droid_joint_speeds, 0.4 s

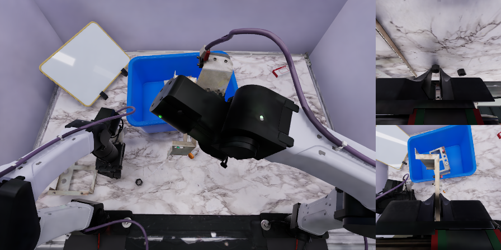R joints 69 97 111 -71 43 59, 223 17 300, 77 13 -62, 2 -99 -17, 11. L joints -10 77 38 -51 1 -12, 152 273 20, -1 0 -100, 3 -100 0, 20. Camera -24 32 715, 47 0 -89, 1 -100 1

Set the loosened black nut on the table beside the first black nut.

[0.00, 0.00, -0.01, 0.01, 0.00, 0.00, 1.00, -0.01, -0.01, 0.00, 0.00, 0.00, -0.01, 1.00]
